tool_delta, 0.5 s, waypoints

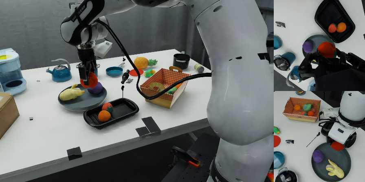R -223 456 884, -1 100 2, -19 2 -98, 73. Camera 602, 0 50 86, 100 0 0

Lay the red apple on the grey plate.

R433522586497502482459
